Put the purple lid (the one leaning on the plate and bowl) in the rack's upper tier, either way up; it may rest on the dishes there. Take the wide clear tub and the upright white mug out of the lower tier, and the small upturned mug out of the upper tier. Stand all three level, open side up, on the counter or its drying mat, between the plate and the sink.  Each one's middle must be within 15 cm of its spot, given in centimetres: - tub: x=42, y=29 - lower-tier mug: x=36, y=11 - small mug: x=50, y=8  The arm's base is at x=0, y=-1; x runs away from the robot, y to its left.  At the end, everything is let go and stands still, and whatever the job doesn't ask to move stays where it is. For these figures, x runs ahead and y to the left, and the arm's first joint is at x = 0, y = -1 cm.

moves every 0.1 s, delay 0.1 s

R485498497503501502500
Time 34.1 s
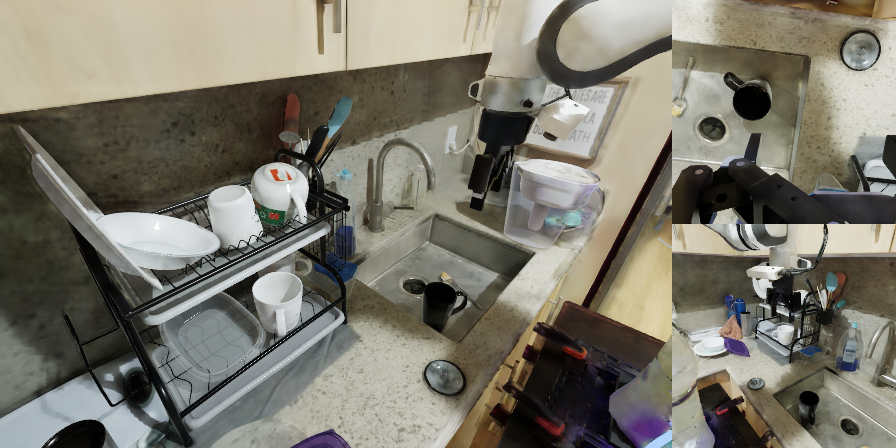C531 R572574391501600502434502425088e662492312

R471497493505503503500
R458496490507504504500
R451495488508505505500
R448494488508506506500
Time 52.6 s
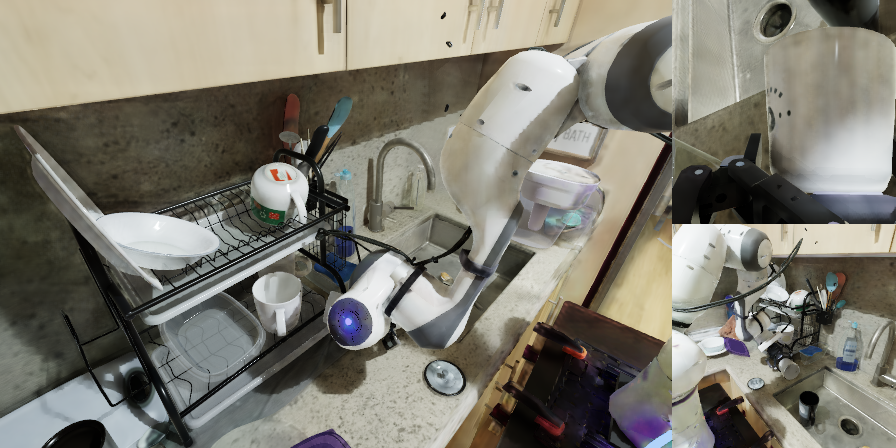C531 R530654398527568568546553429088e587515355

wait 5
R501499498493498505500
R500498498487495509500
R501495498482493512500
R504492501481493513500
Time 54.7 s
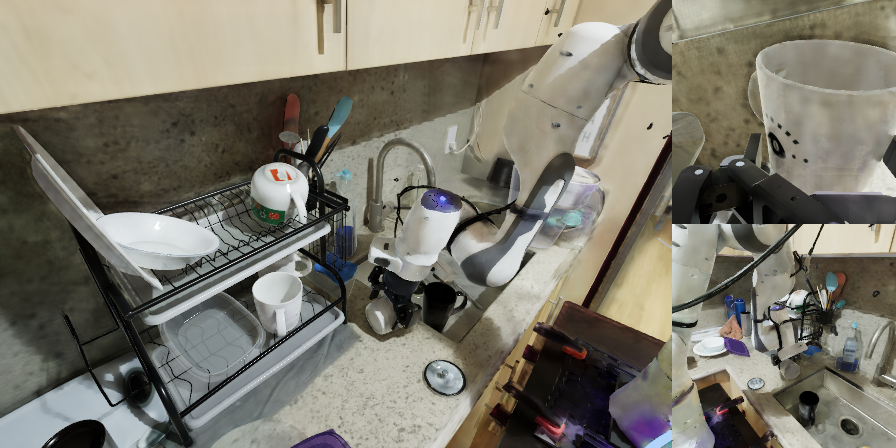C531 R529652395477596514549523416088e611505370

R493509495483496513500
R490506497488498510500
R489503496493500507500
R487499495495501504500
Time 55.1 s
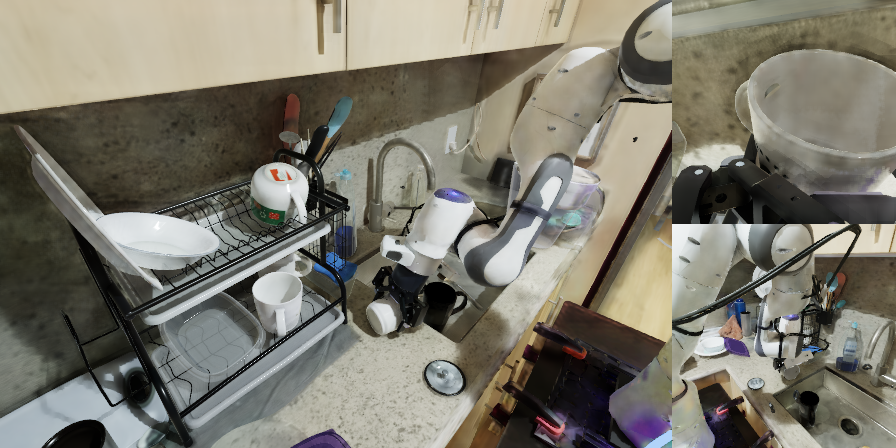C531 R531656395467594496552515416088e622511384

R487497497497501503500
R489497500498501503500
R493499503498501502500
R496501504
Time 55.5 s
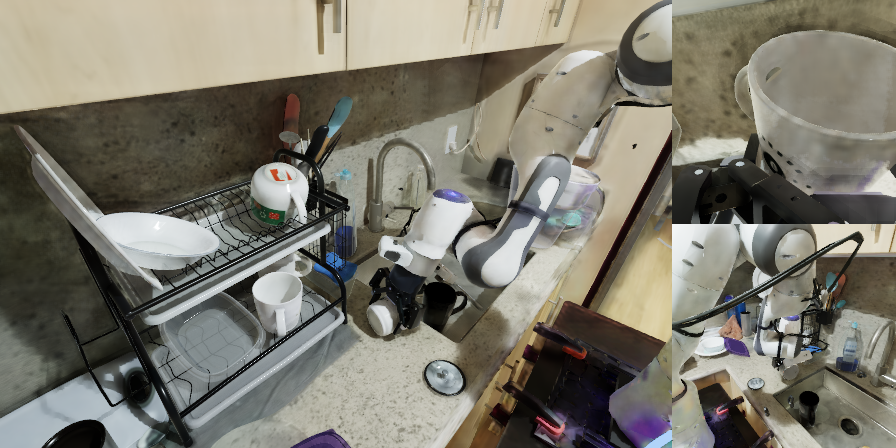C531 R529655393465594494552514416088e623512386

R498502503
R500502501
hold
hold
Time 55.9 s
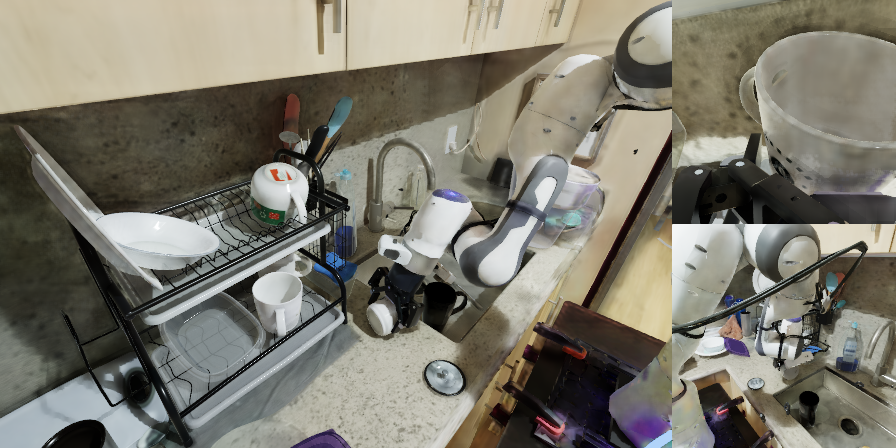C531 R528655394464593493551513415088e624514387

hold
hold
hold
hold
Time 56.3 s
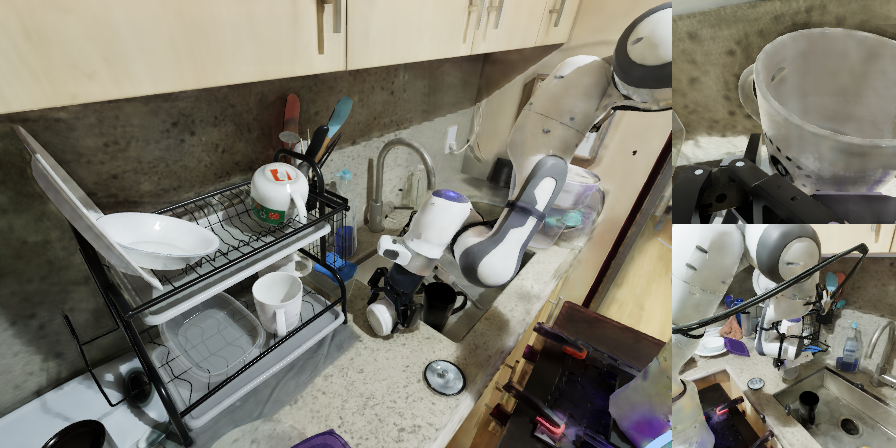C531 R528655394464593493551513415088e624514388

hold
R501499501501500500460
R501499501501500500460
R501499501501500500460
R501499501501500500460
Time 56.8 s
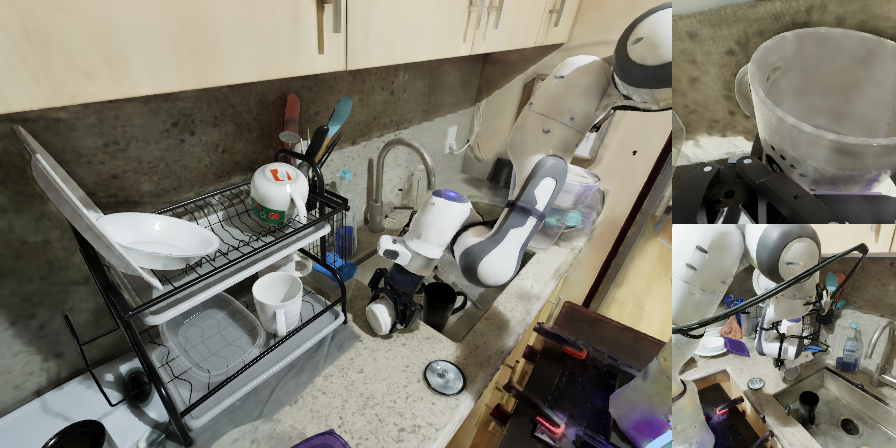C531 R528655394464593493551513415082e624514388

R501499500501500500460
R501499500501500500460
hold
hold
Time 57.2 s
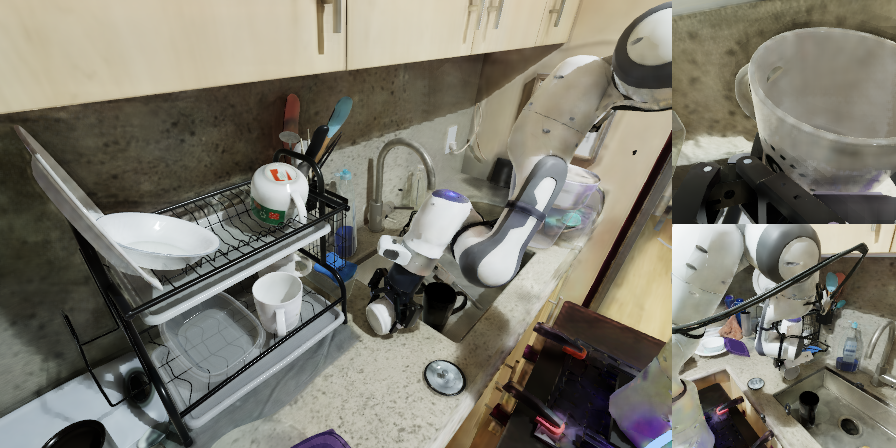C531 R528655394464593493551513415082e624514387

hold
hold
R503489499506496497490
R505479498512492495490
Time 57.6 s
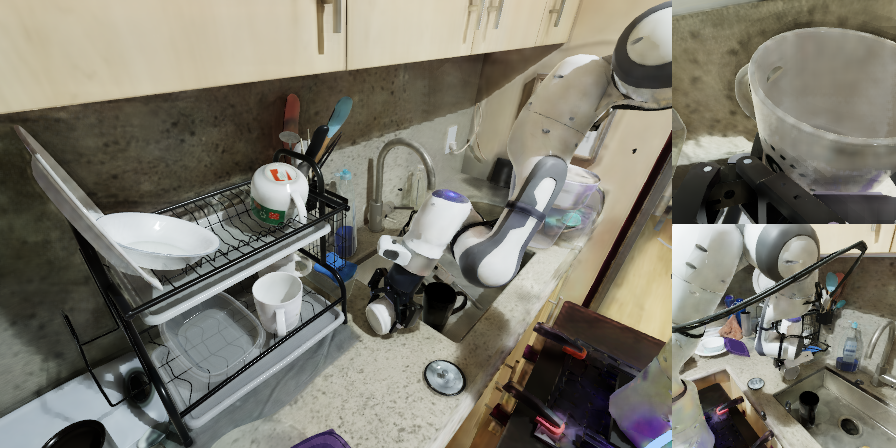C531 R528655394464593494552514415082e623513386

R506476499518488493490
R507476502521487491490
R508482506523487490490
R507487509523487490490
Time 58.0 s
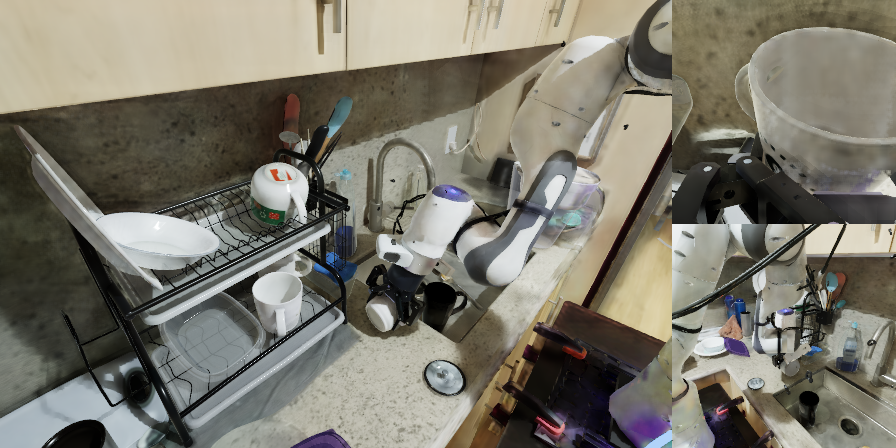C531 R528651393468595503563523426082e619507378

R506492511522487491490
R504496513522488491490
R502498515522488491490
R500500516522488491490
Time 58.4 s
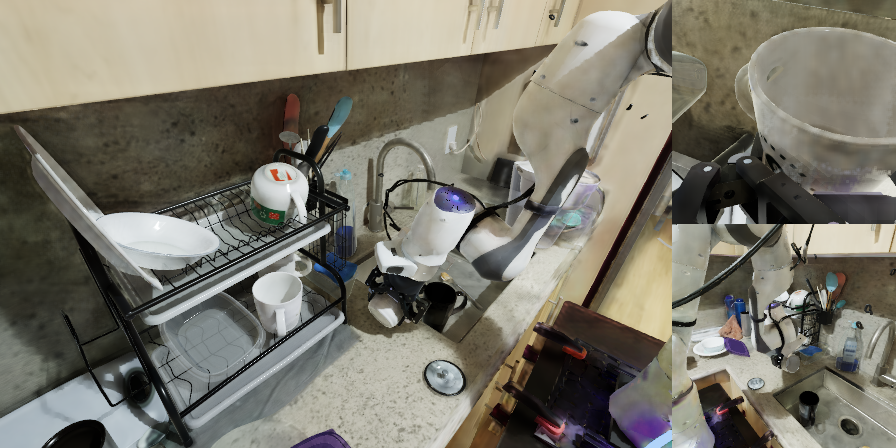C531 R530648394475595519576532443082e614502367

R498500516522488492490
R497500517522488492490
R497500517522487493490
R497500516522487493490
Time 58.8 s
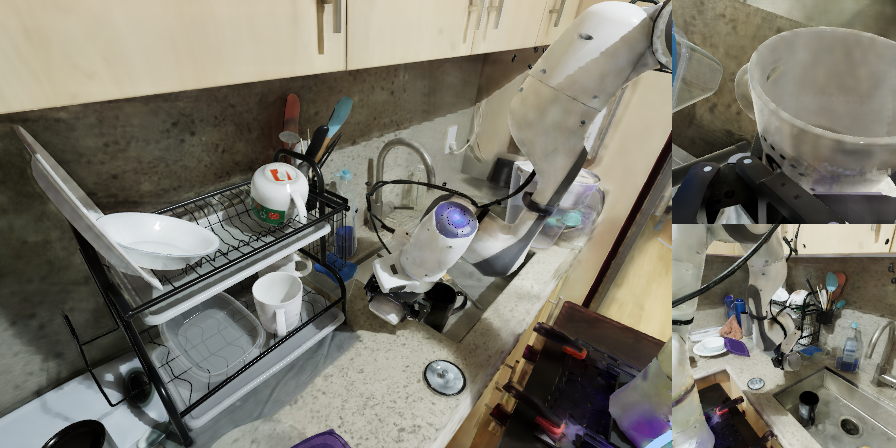C531 R531648396479591535586535462082e611501362

R497500516522487493490
R496500515522487493490
R496500514522487493490
R497501513522487493490
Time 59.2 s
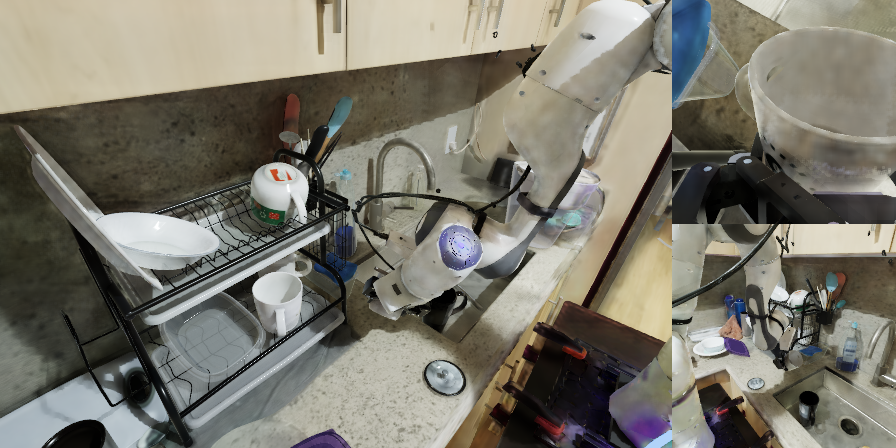C531 R531648399479584550593534483082e608501359

R499503512522487493490
R500504511522487493490
R500506511521486493490
R500507510521486493490
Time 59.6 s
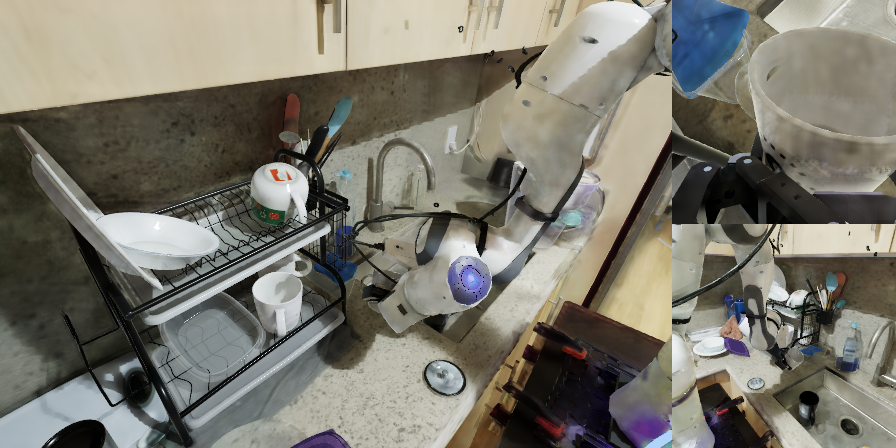C531 R530646402476573564596528504082e606501357

R499507510521486493490
R499508510521486493490
R498510510521486492490
R497513510521486492490
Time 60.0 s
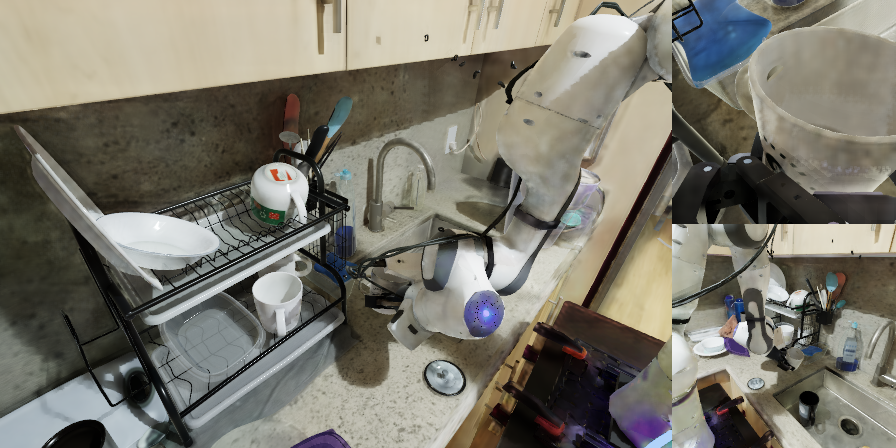C531 R531646405470560574595518523082e602503356

R495518509518488493490
R494522507514491494490
R494523506511493495490
R493521506508495496490
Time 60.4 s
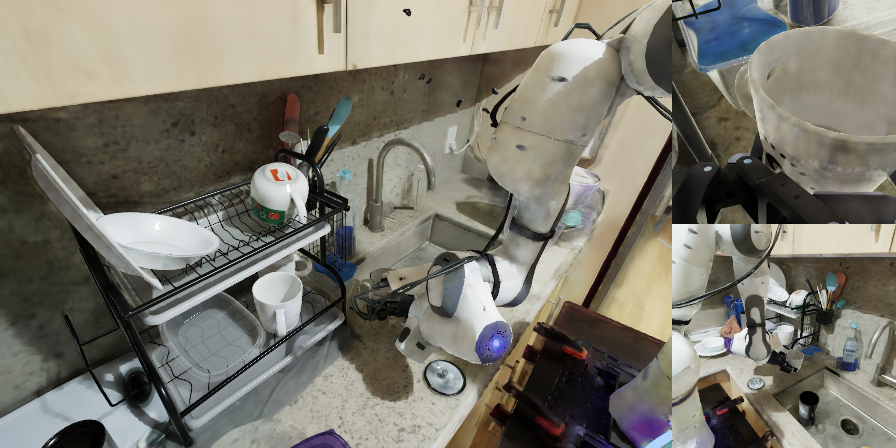C531 R531648406465550579593509535082e598506357

R492519506507495496490
R491518507507496497490
R491517506506496497490
R491518505506496497490
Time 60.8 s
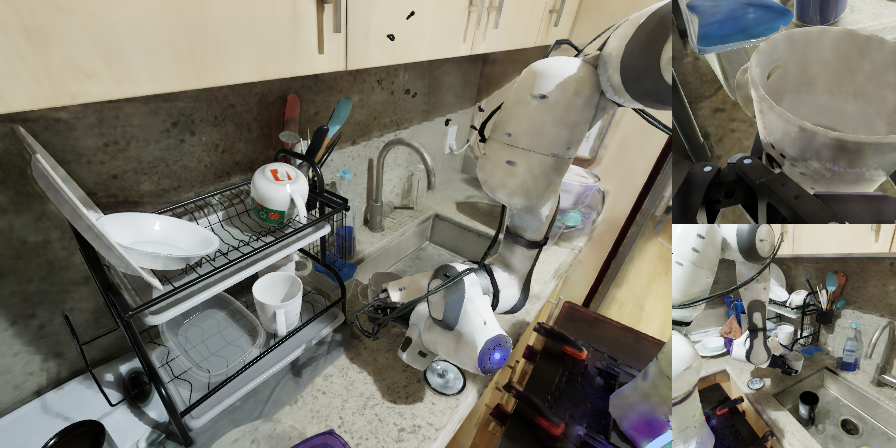C531 R531652407463546580591504540082e594510359

R492517504505497498490
R493514504504498498490
R493512503503499499490
R494509503503499499490
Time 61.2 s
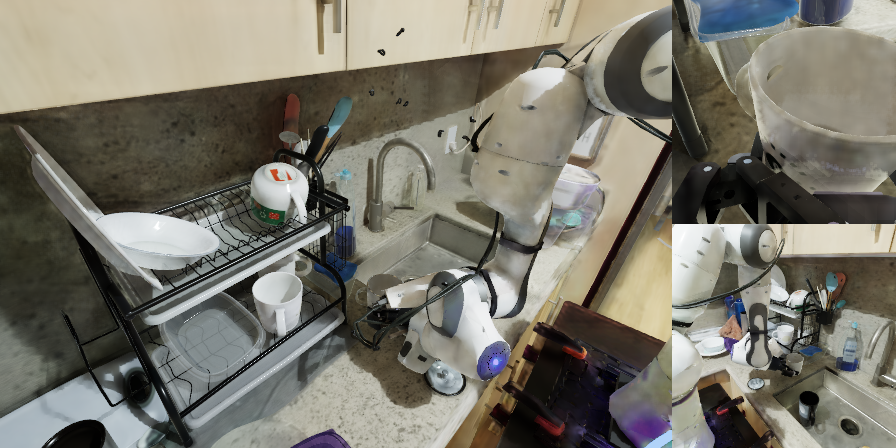C531 R530655408462545581591502542082e592512360

R494508503503499499490
R495508503503499499490
R495508502
R497507501
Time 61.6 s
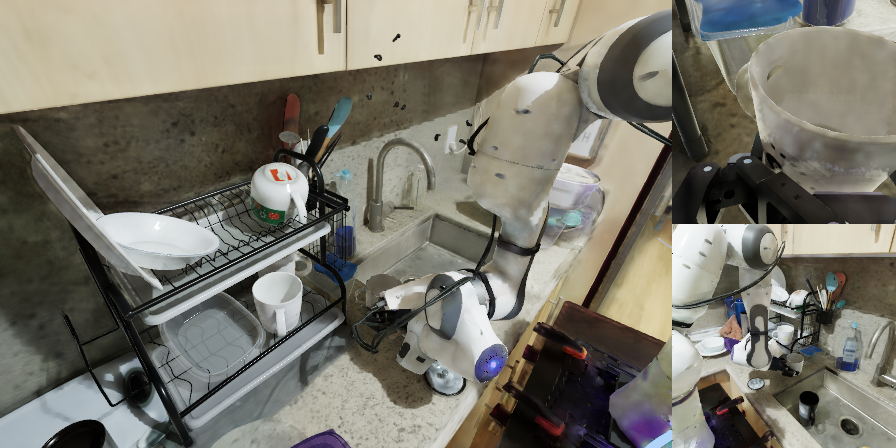C531 R529655408461543581590500543082e591513361

R498504500
R499501499
R500501498
R501501498
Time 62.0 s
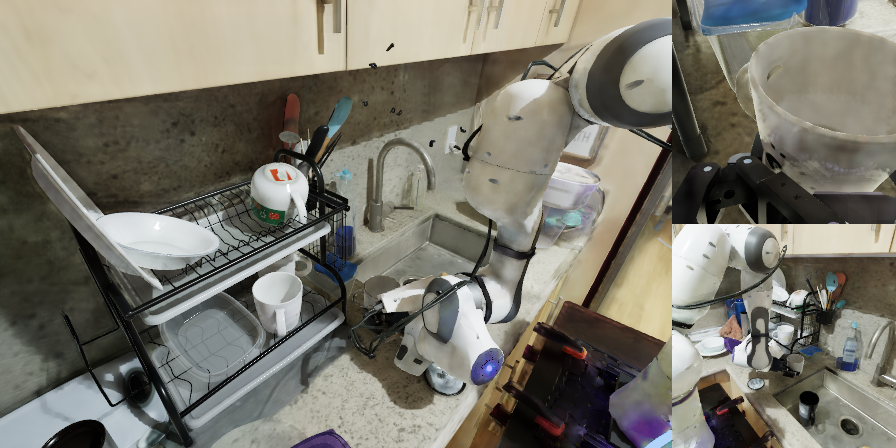C531 R528656409461542582590499543082e589515361

R501501498
R501501498
R502501499
R502501499
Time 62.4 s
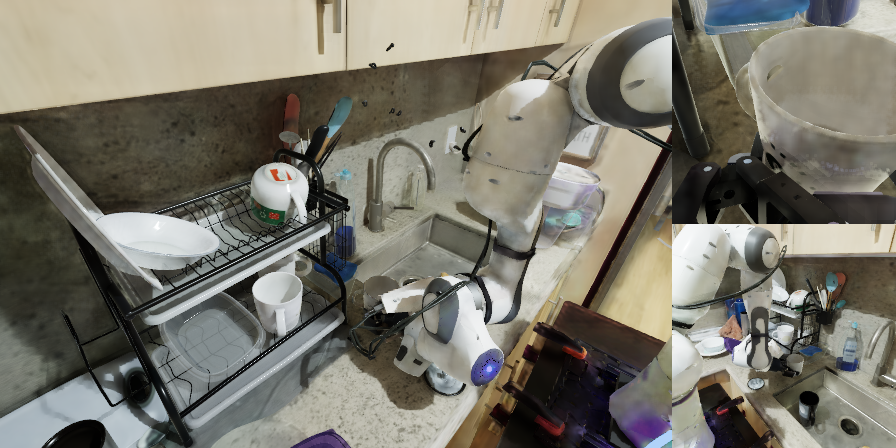C531 R528656409461542582590499543082e589515361

R502501500
R502501500
R502501500
R502501500
R502501500
R502501500
R502501500499500500514
R502501500499500500507
R502501500499500500507
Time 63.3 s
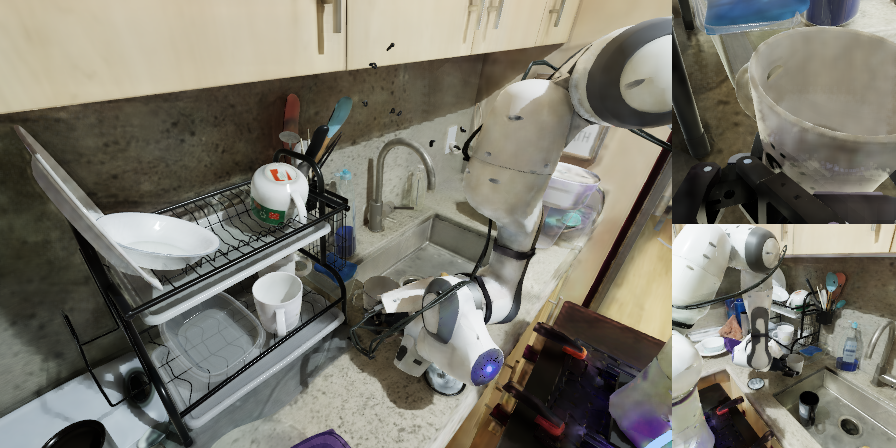C531 R528657409461542582590500543084e589515362

hold
hold
hold
hold
